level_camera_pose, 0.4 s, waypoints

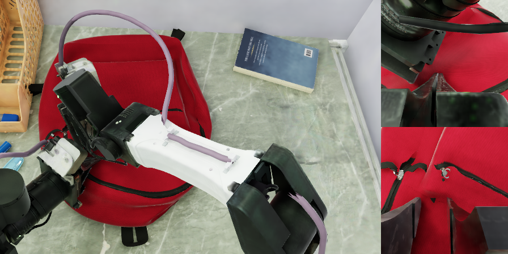R -124 686 381, -39 72 58, 83 0 56, 32. L -103 660 302, 60 16 79, 79 2 -61, 0. Camera 760, 10 86 51, 99 -12 0
R469671345461572558583500556032 L474665326560516579579502439000

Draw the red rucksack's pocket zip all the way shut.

R469674346461571559583500556033 L473672323559525577579501439000
